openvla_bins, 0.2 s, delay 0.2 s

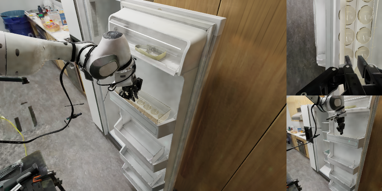R -43 12 821, 17 64 75, 69 -61 38, 17. Camera 974, 0 -77 -64

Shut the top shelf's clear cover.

129 135 135 130 130 128 50
